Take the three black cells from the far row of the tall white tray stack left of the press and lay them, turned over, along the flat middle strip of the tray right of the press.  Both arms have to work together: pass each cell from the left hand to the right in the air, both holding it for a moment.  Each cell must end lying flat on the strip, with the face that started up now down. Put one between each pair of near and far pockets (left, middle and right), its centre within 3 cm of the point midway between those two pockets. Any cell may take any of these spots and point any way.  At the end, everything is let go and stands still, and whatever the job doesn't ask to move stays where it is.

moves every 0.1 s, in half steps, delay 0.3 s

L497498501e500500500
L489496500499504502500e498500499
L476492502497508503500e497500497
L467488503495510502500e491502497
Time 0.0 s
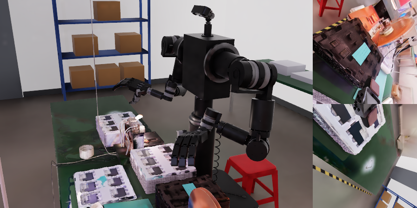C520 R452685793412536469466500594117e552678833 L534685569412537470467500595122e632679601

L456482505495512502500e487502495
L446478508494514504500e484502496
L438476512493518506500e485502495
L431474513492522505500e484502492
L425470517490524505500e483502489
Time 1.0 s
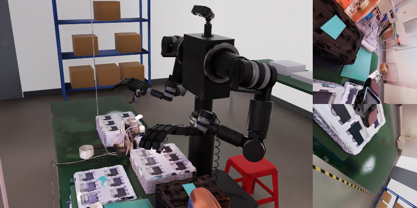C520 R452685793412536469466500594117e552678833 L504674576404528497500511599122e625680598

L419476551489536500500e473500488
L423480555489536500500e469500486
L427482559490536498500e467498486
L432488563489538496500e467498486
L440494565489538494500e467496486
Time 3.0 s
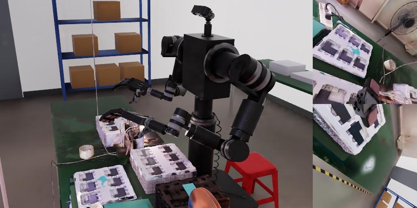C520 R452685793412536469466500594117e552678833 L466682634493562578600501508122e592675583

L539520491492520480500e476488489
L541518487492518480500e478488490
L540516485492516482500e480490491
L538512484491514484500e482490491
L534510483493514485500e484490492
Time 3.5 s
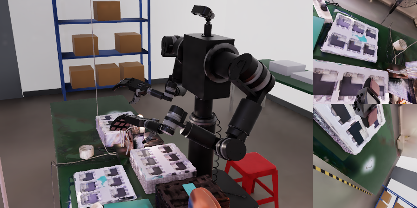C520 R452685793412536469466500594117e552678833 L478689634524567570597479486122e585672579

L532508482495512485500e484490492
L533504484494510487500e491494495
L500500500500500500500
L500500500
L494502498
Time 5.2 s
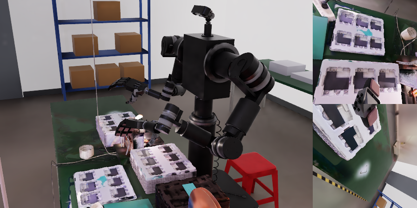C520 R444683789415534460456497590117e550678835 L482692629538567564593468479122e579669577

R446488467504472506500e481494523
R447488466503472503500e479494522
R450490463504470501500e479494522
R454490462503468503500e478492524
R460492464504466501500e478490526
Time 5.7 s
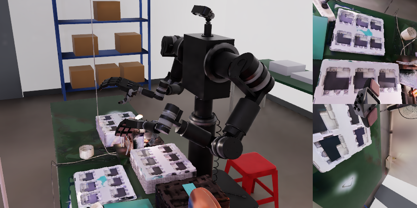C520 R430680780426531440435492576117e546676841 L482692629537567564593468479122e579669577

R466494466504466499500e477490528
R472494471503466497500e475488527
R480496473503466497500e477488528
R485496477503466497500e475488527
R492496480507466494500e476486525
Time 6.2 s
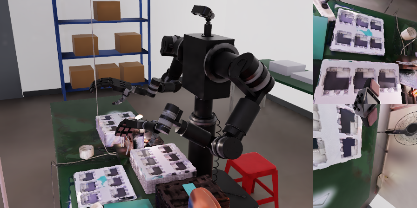C520 R419678768450533420414490549117e539674848 L482692629537567564593468479122e579669577

R501496485505468493500e478486526
R508494490503470492500e478484526
R512496496507470492500e481486523
R516496502505470491500e481484523
R519494507505474491500e481484523
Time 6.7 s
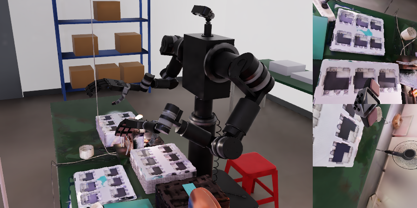C520 R418677761482538409402495517117e533670855 L482692629537567564593468479122e579669577

R523494508505476491500e480482525
R524496511507476492500e482484521
R522496515505478491500e485486518
R522494516507482494500e488488515
R522494516507486494500e491488514
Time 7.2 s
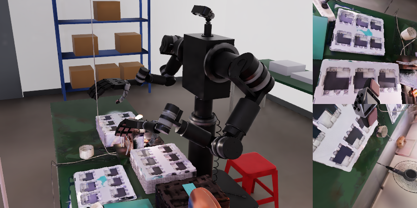C520 R425677761511543411401504489117e528666861 L482692629537567564593468479122e579669577

R519496513504486495500e491490512
R515498512504490495500e493492508
R509498510503494497500e495494507
R504498506e497496503
Re499498502
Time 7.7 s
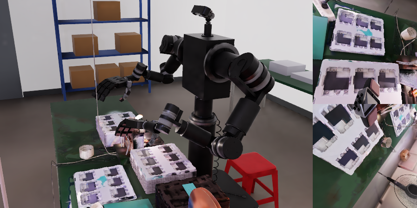C520 R431676765529546416404512474117e525663865 L482692629537567564593468479122e579669577

hold
hold
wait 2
L496520501500498500460
L490540503500496500460
L492546505500498500475
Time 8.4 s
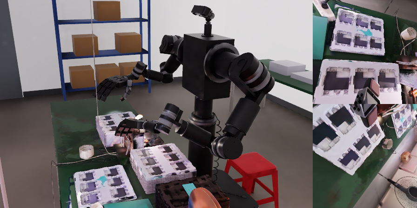C520 R432676766531547417405513472117e525662866 L482692629537567564593468479122e579669578

L492546505500498500471
L493540506
L494534504
L497518501
L501504503
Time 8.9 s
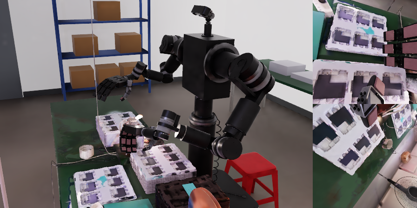C520 R432676766531547417405513472117e525662866 L479702630535568564593469481054e580670580

hold
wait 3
R552492498504484495477 L516502497499502496500
R602484495510468491477 L530504494498504493500
R610482497512466490500 L532506493496506492500
R610482497512468491500 L534506495496508492500
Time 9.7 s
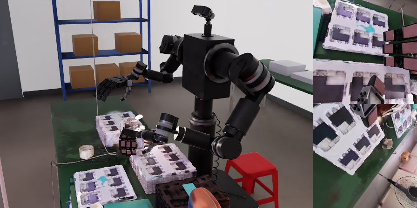C520 R435675765533547418406514469105e525661867 L479706630536567564593468481053e581670581

R607482488512468491500 L532504495498508493500
R607484475512466490500 L532504493498506493500
R597486457511466493500 L530504494498506495500
R588486439508468495500 L527504495498506495500
R578490422508472495500 L516502497
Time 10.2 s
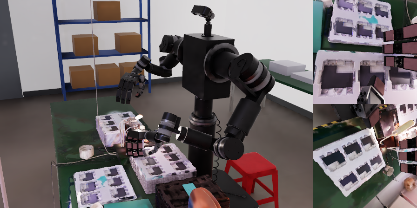C520 R466671762562550439422528443094e521654875 L489707629545566560589461476053e582670578

R567494410508474495500
R558496400506476496500
R548498396504480495500
R552510398503482497500e469544376
R554520398503484497500e490542375
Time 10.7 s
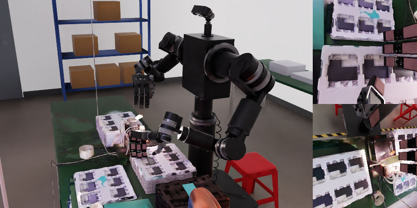C520 R488669743580548464443539428094e506661860 L493708628549565558587458474053e584670577

R557528402504488495500
R558538406503490497500
R559548413501492498500
R562556418
R562564423e561528437
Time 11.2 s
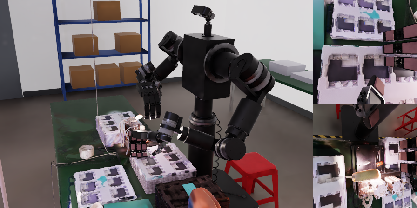C520 R503675716586547478456545422094e501671829 L493708628549565558587458474053e584670577

R561568426e562524440
R558572430
R554576433
R542570454
R527564472
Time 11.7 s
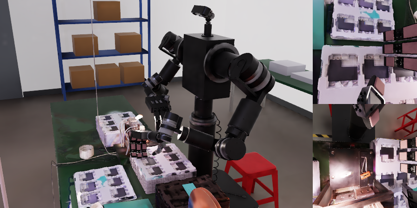C520 R518692694586547480458545421094e513677813 L493708628549565558587458474053e584670577

R513552488
R505540498
R500530500
R502520501
R502518501
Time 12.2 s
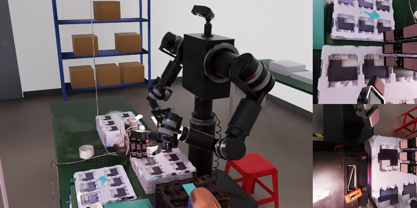C520 R526709684586546480458545421094e520679807 L493708628549565558587458474053e584670577

R499516502
R499510502
R500504500
hold
hold
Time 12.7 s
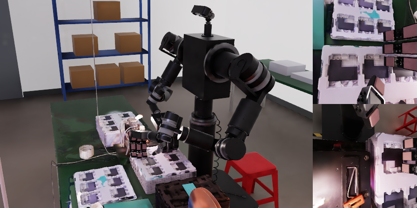C520 R526714684587546480458545421094e521679808 L493708628549565558587458474053e584670577

hold
L501508498
L499512496
L502512494
L502512494
L501512496
L501510496
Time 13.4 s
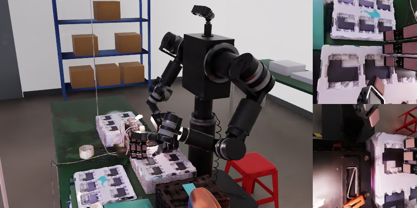C520 R526714684587546480458545421094e521679808 L493709628549565558587458474053e584671577

L501506496
L501506498
L500508500
L500508500
L500506500
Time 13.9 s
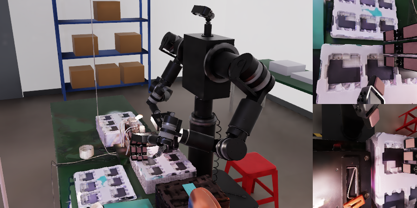C520 R526714684587546480458545421094e521679808 L494712627549565558587458474053e585671576

L500506500
L502506501
L501504503
L501504503
L504504501
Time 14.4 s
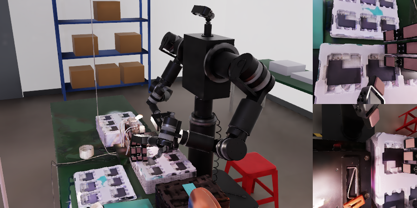C520 R526714684587546480458545421094e521679808 L493714626549565558587458474053e585671577

L504504501
L504502501
L504500501
L504500501
L504500501
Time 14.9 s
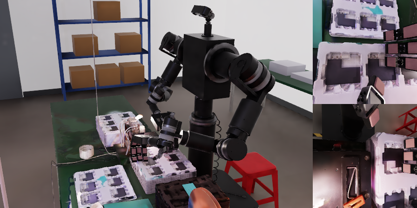C520 R526714684587546480458545421094e521679808 L494714627549565558587458474053e586671577

L506502502
L504502501
L504500501
L504502501
hold
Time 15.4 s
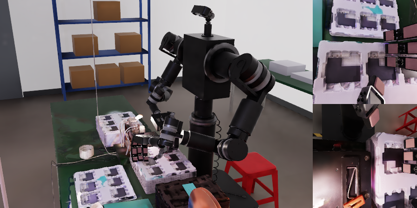C520 R526714684587546480458545421094e521679808 L495714627549566558587459474053e587672577

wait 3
L504498501
L504496501
L504496501
L504494501
L504492501
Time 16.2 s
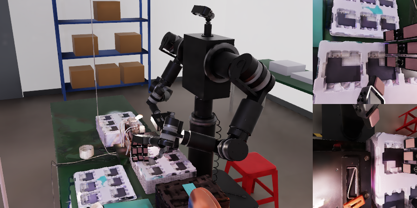C520 R526714684587546480458545421094e521679808 L495714627548566558587459474053e587672577

L504492501
L504492501
L506492502
L506492502
L506492502
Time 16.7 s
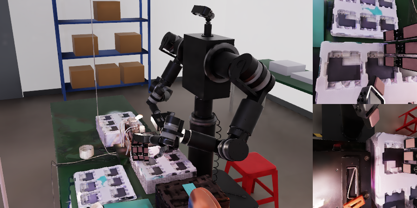C520 R526714684587546480458545421094e521679808 L495712627548566558587459474053e587672577

L508492503
L508492503
L509494505
L511494506
L511494504
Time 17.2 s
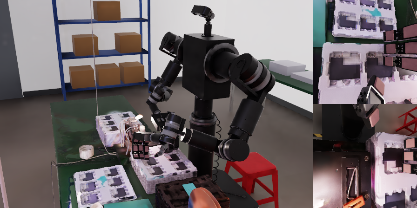C520 R526714684587546480458545421094e521679808 L496710627548566558587459474053e588672576

L513496505
L513500505
L511502504
L508500503
L504498501
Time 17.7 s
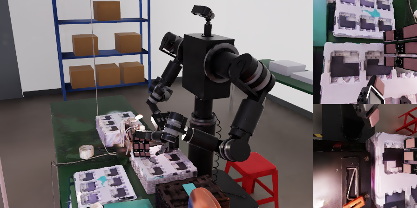C520 R526714684587546480458545421094e521679808 L498708628548566558587459474053e589672576

L504500501
L506500502
L506500502
L504500501
hold
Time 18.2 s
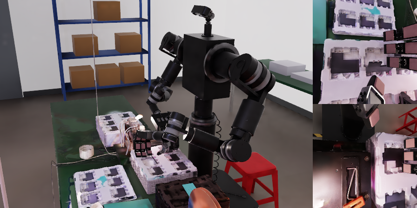C520 R526714684587546480458545421094e521679808 L500708629549565558587458474053e590672576

L502500501
L504500501
L504500501
hold
L503500499
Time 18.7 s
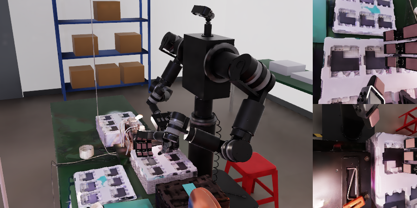C520 R526714684587546480458545421094e521679808 L501708629549565558587458474053e591673576

L504500499
hold
hold
hold
hold
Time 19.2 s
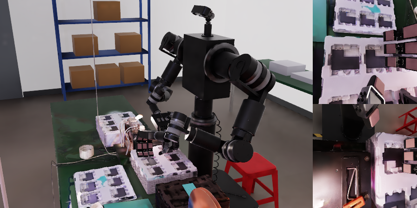C520 R526714684587546480458545421094e521679808 L502708629549565558587458474053e592673576

hold
L484488498500500500529
L468476495500498500529
L462486494500500500508
L462502494
L478512496500500500471
L496520499500500500471
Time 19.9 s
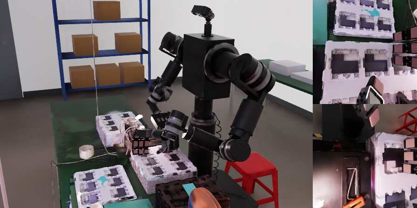C520 R526714684587546480458545421094e521679808 L498705629549565558587458474083e588672576

L500512500
hold
hold
hold
hold
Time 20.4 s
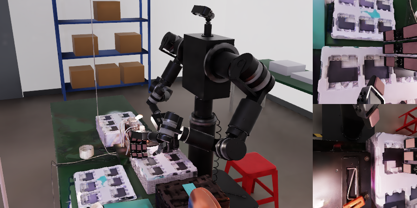C520 R526714684587546480458545421094e521679808 L494708628549565558587458474053e584671576

hold
L503506499
L503512497
L502512494
L501510496
L503510497
L503508497
L501508496
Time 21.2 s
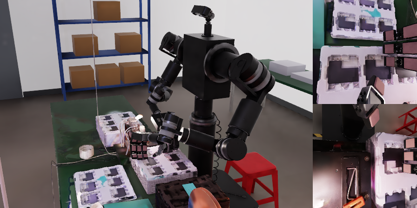C520 R526714684587546480458545421094e521679808 L494710627549565558587458474053e585671576

L501508498
L500506500
L500506500
L500506500
L502506501
